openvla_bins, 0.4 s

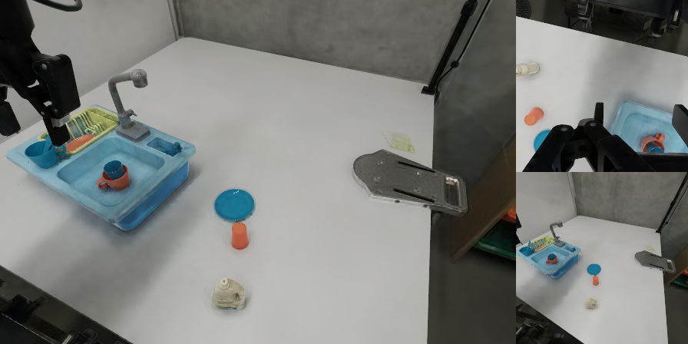R -271 -46 350, -8 81 58, -98 -18 12, 67. Camera 568, 1 -70 -71

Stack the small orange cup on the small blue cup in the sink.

184 147 171 138 130 125 194
